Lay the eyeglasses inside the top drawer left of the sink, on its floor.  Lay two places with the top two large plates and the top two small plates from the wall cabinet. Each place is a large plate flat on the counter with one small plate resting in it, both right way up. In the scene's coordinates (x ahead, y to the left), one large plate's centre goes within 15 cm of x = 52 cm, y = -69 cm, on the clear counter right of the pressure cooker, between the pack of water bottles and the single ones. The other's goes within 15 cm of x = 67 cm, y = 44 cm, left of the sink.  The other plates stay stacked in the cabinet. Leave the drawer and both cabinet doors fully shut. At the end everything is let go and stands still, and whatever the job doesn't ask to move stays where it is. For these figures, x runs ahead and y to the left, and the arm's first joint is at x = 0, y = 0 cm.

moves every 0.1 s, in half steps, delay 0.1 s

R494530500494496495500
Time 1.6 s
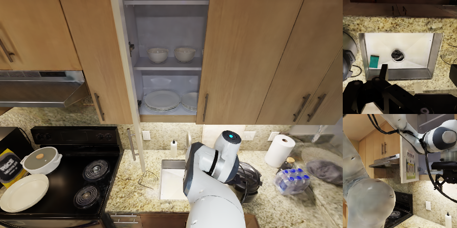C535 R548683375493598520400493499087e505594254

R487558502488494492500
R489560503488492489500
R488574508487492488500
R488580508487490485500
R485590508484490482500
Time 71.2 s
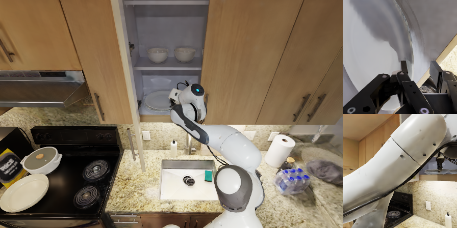C535 R501644473467572561533570437038e554618321

R507516493496504496500
R507516493496504496500
R507516493496504496500
R507516493496504496500
R507516493496504496500
R507516493496504496500
R506504497496502496500
R501492501496502496500
R504484498506502503500
R507476493517502508500
R508470494528502514500
R505462494538502521500
R497462500535502521500
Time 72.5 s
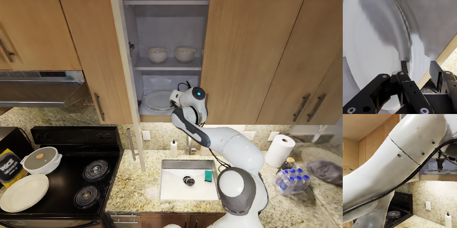C535 R502643473466566567532575442037e556618318

R489464503531500520500
R485466508521500516500
R485466511513500512500
R485468519509500511500
R487468526507500510500
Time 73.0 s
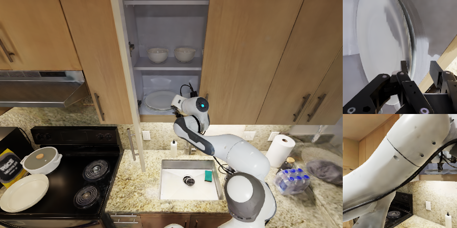C535 R502643472462555574527583451037e560620315

R482468538506502508500
R478468548506502508500
R482468549507502507500
R486468547507502507500
R492468544507502507500
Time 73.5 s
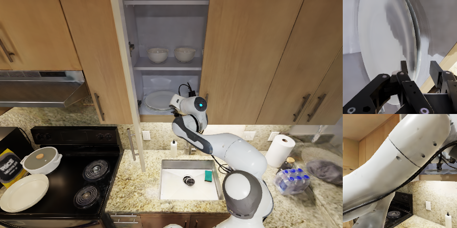C535 R499642474461555574526583452037e559620316

R497466538507504507500
R500466535507504507500
R500462533507504507500
R500458533506502505500
R499454531509502508493
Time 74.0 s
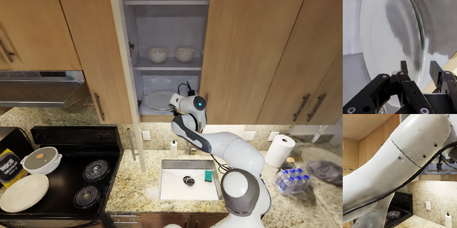C535 R498642475461555574526584452037e559620318

R498452528513502509493
R497456527515502511488
R497458524516502512493
R498462523515502511489
R497464521516502512494
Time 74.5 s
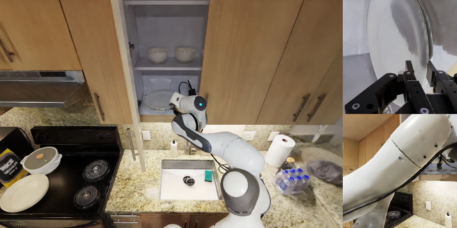C535 R499639476461551577524586455021e559621318

R495462520515502511500
R494462519512502511500
R495464517510502509500
R495464517509502508500
R497464519509502508500
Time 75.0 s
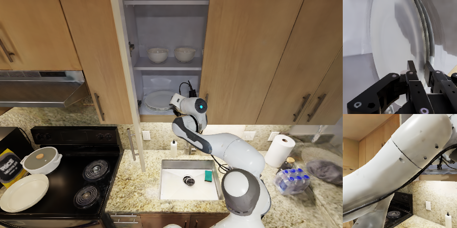C535 R499639477460548578523588458017e559622319

R496470516507502507500
R498476514504500504500
R499484513
R500490511
R502496507
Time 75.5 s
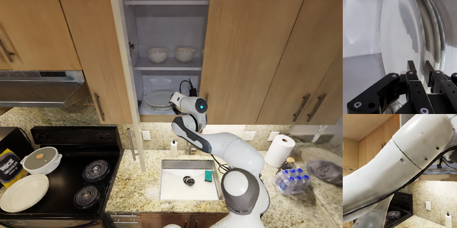C535 R498635478459544580520590461017e559622319

hold
hold
hold
hold
hold
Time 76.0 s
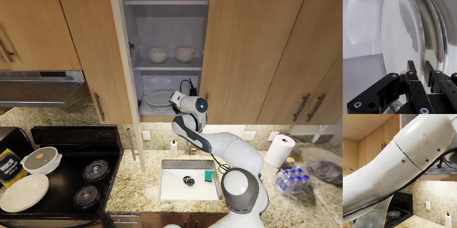C535 R498634479459544580519590461017e559623320

hold
hold
hold
R493500510504500501500
R487502523507500504500
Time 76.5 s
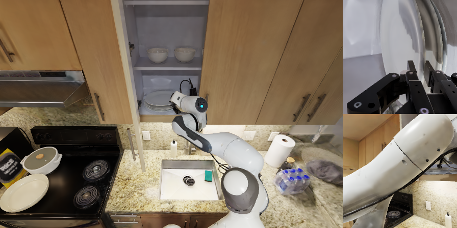C535 R498635479459544580520590461017e559623321

R480506536510500504500
R475506545512500505500
R478506542510500507500
R483502536510502507500
R493498526509502508500
